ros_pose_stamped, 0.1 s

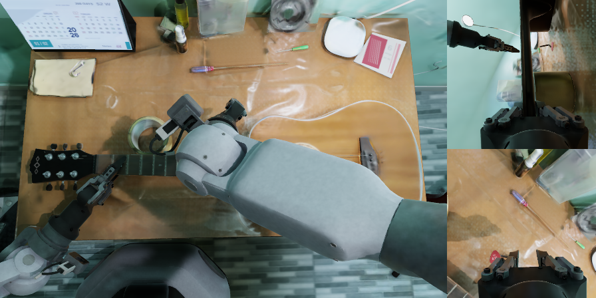R 524 -237 122, 52 -16 -84, 59 -65 49, 30. L 413 -4 90, 77 -64 -1, -1 1 -100, 20. Camera 299 -193 869, 18 -4 -98, -1 -100 4
right_pose: {position: {x: 0.5239, y: -0.2366, z: 0.1218}, orientation: {x: 0.881, y: 0.378, z: 0.218, w: 0.182}}
right_gripper: {position: 0.0301}
left_pose: {position: {x: 0.4127, y: -0.0042, z: 0.0899}, orientation: {x: -0.302, y: 0.644, z: -0.637, w: 0.298}}
left_gripper: {position: 0.0203}

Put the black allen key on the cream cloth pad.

right_pose: {position: {x: 0.5250, y: -0.2430, z: 0.0992}, orientation: {x: 0.917, y: 0.328, z: 0.134, w: 0.183}}
right_gripper: {position: 0.0267}
left_gripper: {position: 0.0000}
